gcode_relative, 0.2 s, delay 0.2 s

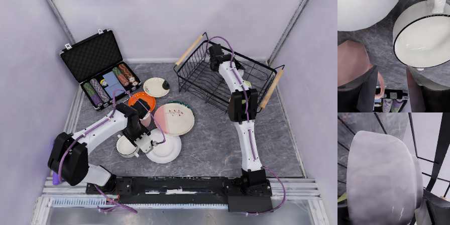R 571 -332 117, 44 -69 -57, 28 -50 82, 50. L 227 203 93, 1 -1 -100, -69 72 -1, 39. Camera -154 7 969, 49 3 -87, 2 -100 -3

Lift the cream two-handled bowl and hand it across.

T1 G91 G1 X0.0 Y0.0 Z0.0 A-0.2 B0.3 C-0.1 S7.0
T2 G91 G1 X0.0 Y0.0 Z0.0 A0.0 B0.0 C0.0 S39.8
